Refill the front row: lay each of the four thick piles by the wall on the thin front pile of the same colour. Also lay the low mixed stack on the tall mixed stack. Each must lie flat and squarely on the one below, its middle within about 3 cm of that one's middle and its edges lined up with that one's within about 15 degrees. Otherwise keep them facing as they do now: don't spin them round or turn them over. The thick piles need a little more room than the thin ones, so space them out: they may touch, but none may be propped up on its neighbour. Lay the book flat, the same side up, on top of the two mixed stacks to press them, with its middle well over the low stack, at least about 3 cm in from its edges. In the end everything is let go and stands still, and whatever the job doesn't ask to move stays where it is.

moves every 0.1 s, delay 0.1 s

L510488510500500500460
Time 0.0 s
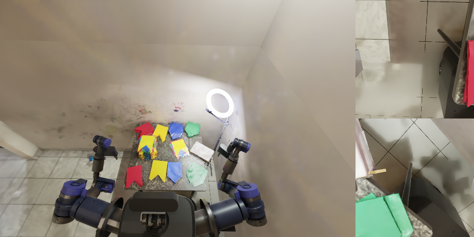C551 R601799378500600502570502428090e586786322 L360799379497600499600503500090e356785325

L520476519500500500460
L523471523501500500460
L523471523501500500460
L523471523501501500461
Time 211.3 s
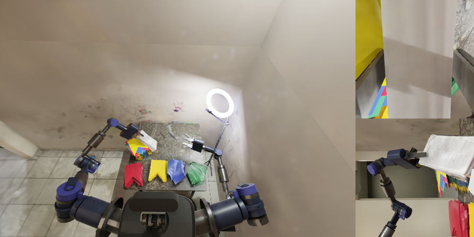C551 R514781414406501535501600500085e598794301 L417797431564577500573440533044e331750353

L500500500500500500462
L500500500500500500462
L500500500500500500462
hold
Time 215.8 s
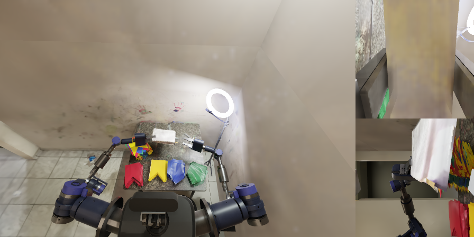C551 R514781414406501535501600500085e598794301 L453784422596515524514401507040e341781324

L506498498501499497490
L506498498501500497490
L506498498502500497490
L505499498
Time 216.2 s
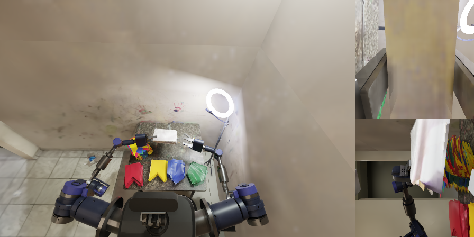C551 R514781414406501535501600500085e598794301 L455783421596510525509400504040e345783322

L504499499501500498490
L503499499
L504499499
L503499499501500498490
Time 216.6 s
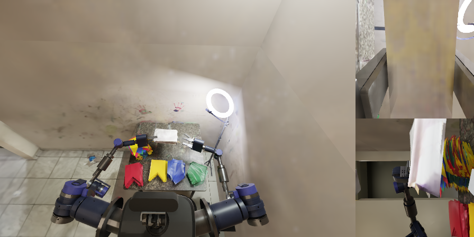C551 R514781414406501535501600500085e598794301 L457783421596508525507400503040e346784321

L503498499
L503499499
L503499499500499499490
L503499499
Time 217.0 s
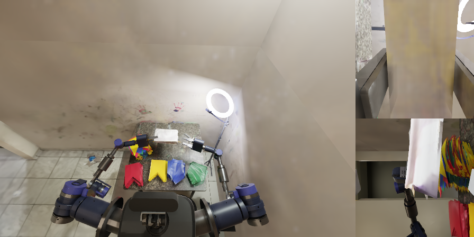C551 R514781414406501535501600500085e598794301 L458782421596505526505400502040e348785321

L502500499501500499490
L502499499
L503499499500500498490
L502499500
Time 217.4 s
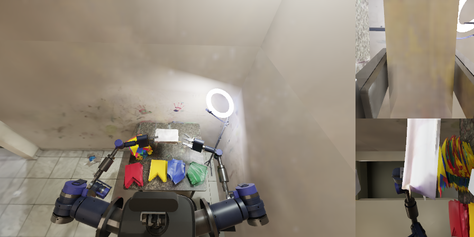C551 R514781414406501535501600500085e598794301 L459782420596503526503400502040e349785320

L502499499
L502499499501500499490
L502499499
L503499499501500499490
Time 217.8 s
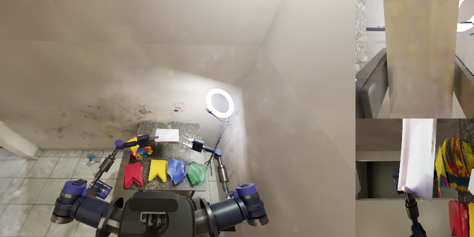C551 R514781414406501535501600500085e598794301 L460782420596502526502400501040e350786319

L502499500
hold
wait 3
R495500502499500501500
R490501504498500501500
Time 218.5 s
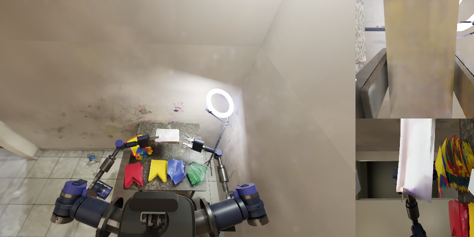C551 R514781414406501535501600500085e598794301 L460782420596501526501400500040e351786319

R489501505498500500500
R488500505497500500500
R493500503
R493500503
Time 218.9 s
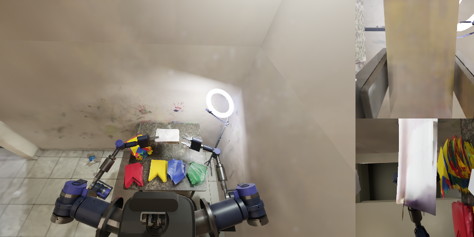C551 R510780416407501536500600497085e596793303 L460782420596501526501400500040e351786319

R491500503
R492500503499500500500
R493500503
R493500503
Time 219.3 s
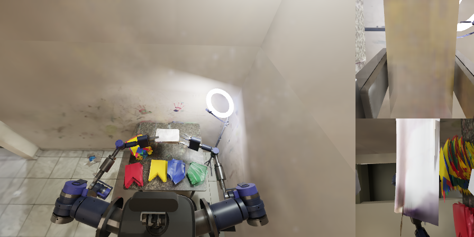C551 R507780418407502536500600496085e594793305 L460782420596501526501400500040e351786319

R493500502
R494500502499500500500
R495500502
R495500502
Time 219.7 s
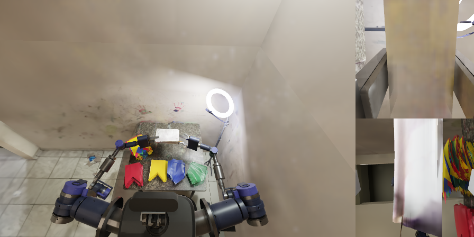C551 R505780419407502536500600495085e592793306 L460782420596501526501400500040e351786319

R496500502
R496500502
R496500502
R497501501
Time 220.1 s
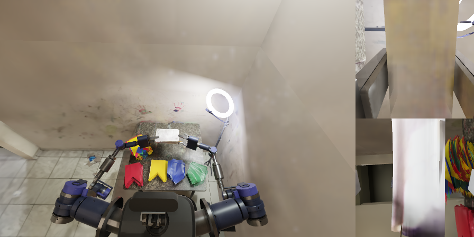C551 R503780420407502536500600495085e591793307 L460782420596501526501400500040e351786319

R497500500
R497500501
R498500501
R498500501
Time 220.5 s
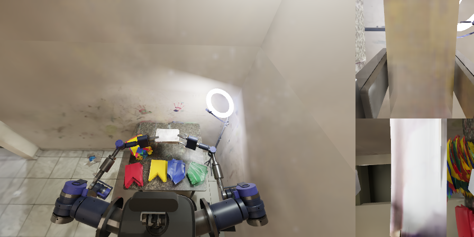C551 R502781420407502536500600495085e590792307 L460782420596501526501400500040e351786319

R498500501
R498500501
R497501500
R497500500
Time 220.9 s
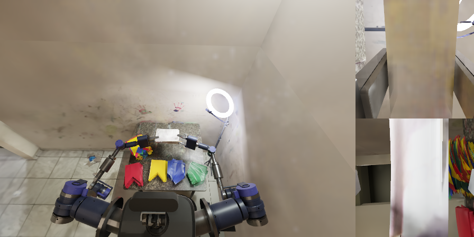C551 R501781420407502536500600495085e590792307 L460782420596501526501400500040e351786319

R498500501
R498500501
R498500501
R498500501
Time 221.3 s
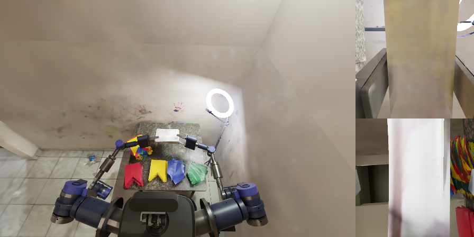C551 R500781421407502536500600495085e589792308 L460782420596501526501400500040e351786319

hold
hold
hold
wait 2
R499500500499500500460
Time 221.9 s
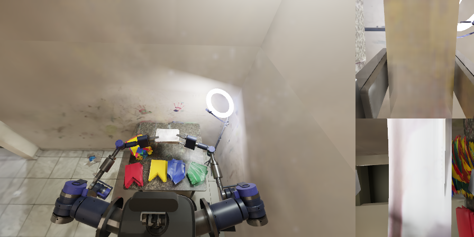C551 R500781421407502536500600495085e589792308 L460782420596501526501400500040e351786319

R499500500499500500460
R500500500500500500460
R500500500500500500460
R500500500500500500460
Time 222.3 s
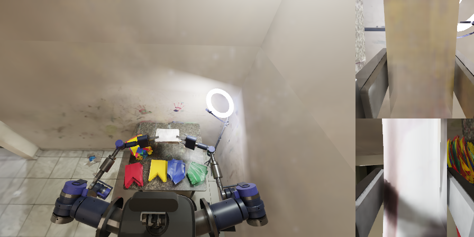C551 R499781421407503536501600495041e589792308 L460782420596501526501400500040e351786319

R500500500500500500460
R500500500500500500460
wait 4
L500500500500500500540
L500500500500500500540
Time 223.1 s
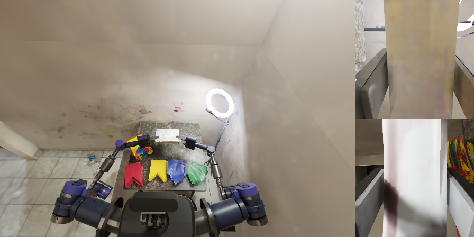C551 R499781421407503536501600494041e589792308 L460782420596501526501400500044e351786319

L500500500500500500534
L500501500499500500511
hold
hold
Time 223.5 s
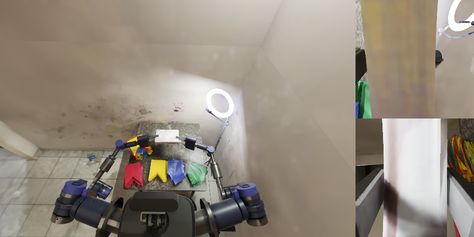C551 R499783420406504535502600494041e589792308 L460781420596501526501400500082e350786319

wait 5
L494500498
L488500496
L488500496
L487501497
L487500497
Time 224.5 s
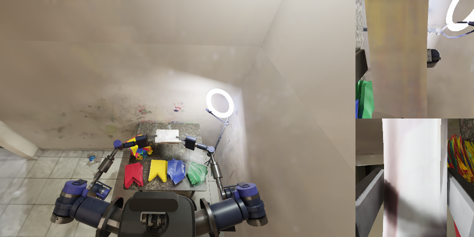C551 R499783420406504535502600494041e589792308 L457780419596500527500400500082e348786318

L488500496
L487499496
L487498497
L487498497499499500500
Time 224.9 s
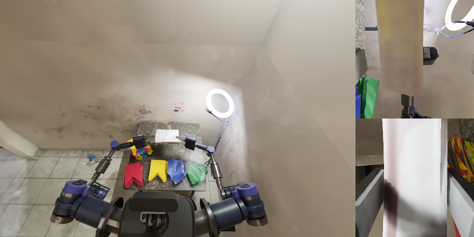C551 R499783420406504535502600494041e589792308 L451780418596500527500400500082e344786315

L491498498
L481487497497497501500
L468475495494495502500
L463472495493494503500
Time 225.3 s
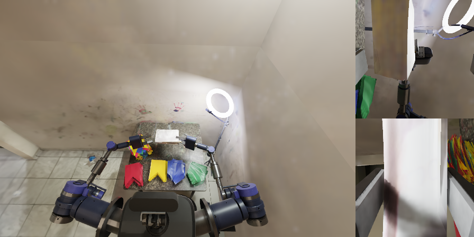C551 R499783420406504535502600494041e589792308 L444775416596502529500400505082e338784312

L464471496493494503500
L464470496493494504500
L465470496492493504500
L465470496492493504500
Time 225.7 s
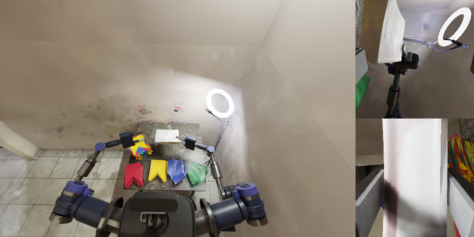C551 R499783420406504535502600494041e589792308 L426760415591511539504402520082e318775309

L465470496492494503500
L479483498497497502500
L495497500
hold
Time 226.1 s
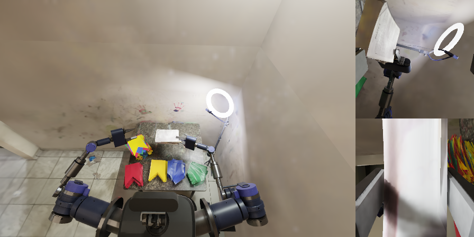C551 R499783420406504535502600494041e589792308 L417751414589516543505403526082e308767307

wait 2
L500502500499500501500e500500500
L500506501497500502500e503502502
L499512502494500503500e507505505
L498517504492499505500e511507508
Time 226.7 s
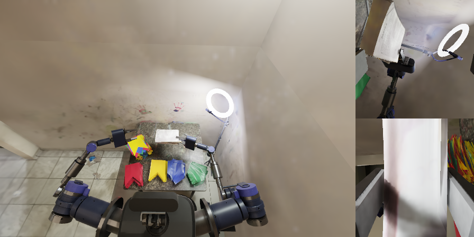C551 R499783420406504535502600494041e589792308 L417755414588521542508405531082e310769309

L496523506489498507500e515509511
L492528508486497508500e519511513
L488532510484495509500e522511515
L484535511482493510500e524511517
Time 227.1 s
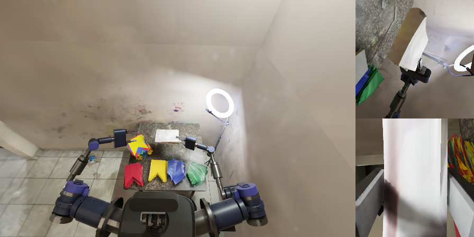C551 R499783420406504535502600494041e589792308 L413768417582541540517416551082e317772314

L479536512480490511500e526510519
L475536511479486511500e528509520
L471535509478483511500e530508520
L468532506477481511500e531506522
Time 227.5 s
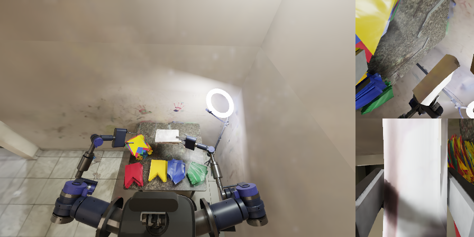C551 R499783420406504535502600494041e589792308 L402785422564567537516441579082e329776322

L466528502476479511500e532504523
L466523498477477511500e532503522
L467518493479476511500e530501520
L470513489481476510500e528500518
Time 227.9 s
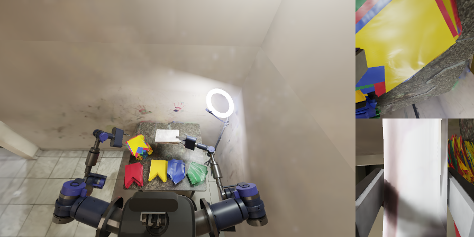C551 R499783420406504535502600494041e589792308 L388795421542586529495470595082e340778329

L474509487482477509500e527499517
L479505485484479508500e524498515
L483501485487482507500e521498512
L487500487490485505500e517498510
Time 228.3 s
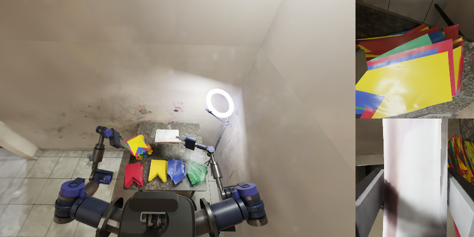C551 R499783420406504535502600494041e589792308 L377799415522596516464493593082e351778336

L492499490493489504500e512498507
L496499494496494502500e507498504
L499499498e502499502
hold
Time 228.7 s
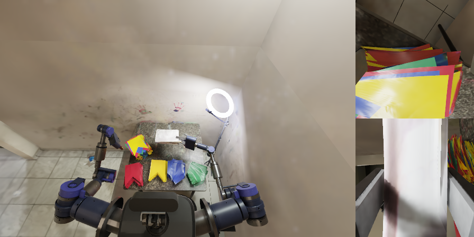C551 R499783420406504535502600494041e589792308 L374799411515598510451499587082e356777338

hold
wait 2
L500506501
L501512501
L502513501500501500500
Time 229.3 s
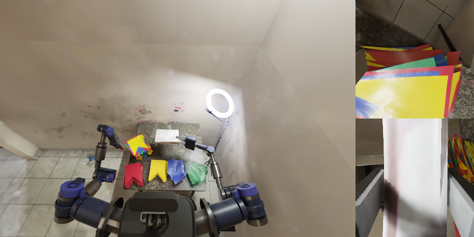C551 R499783420406504535502600494041e589792308 L374800412516598510451499587082e356778338

L501514501
L501514502
L502513501
L502513501500501500500
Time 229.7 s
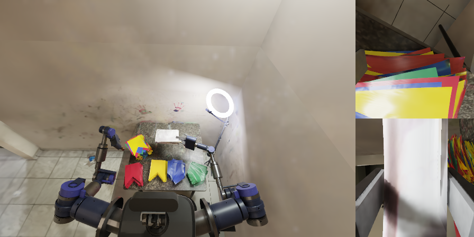C551 R499783420406504535502600494041e589792308 L374805412516598509451499587082e356779335

L501514501
L501514501
L501514501
L501513501500501500500
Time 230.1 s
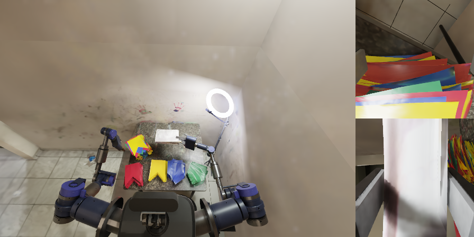C551 R499783420406504535502600494041e589792308 L375811413516598509452499588082e355780333

L501513501
L501514501
L501514501
L501513501
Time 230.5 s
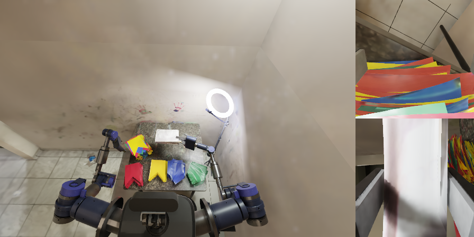C551 R499783420406504535502600494041e589792308 L375817414516598509453499588082e355782331

L501513500499501501500
L501514500
L501514501
L502513501
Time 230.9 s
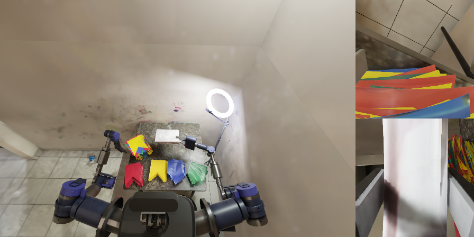C551 R499783420406504535502600494041e589792308 L376823414515598508453500588082e356783330

L503513501
L507511503
L509508504
L510504505
